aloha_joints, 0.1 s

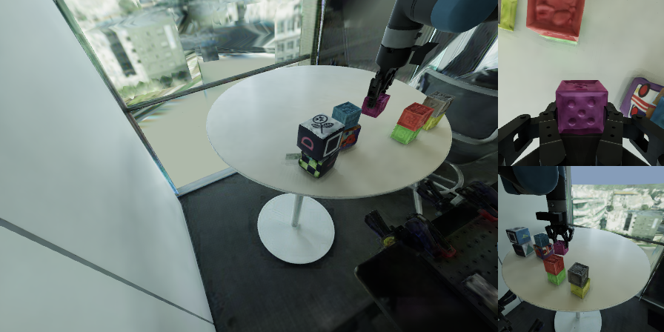R joints -200 -80 112 -122 -90 142, 522 -50 113, 0 0 -100, -30 95 0, 46. Camera 151 532 460, 65 -23 -72, -42 -90 -10
[-3.498, -1.398, 1.950, -2.123, -1.567, 2.481, 0.54]

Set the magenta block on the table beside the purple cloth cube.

[-3.498, -1.369, 1.978, -2.181, -1.568, 2.479, 0.07]
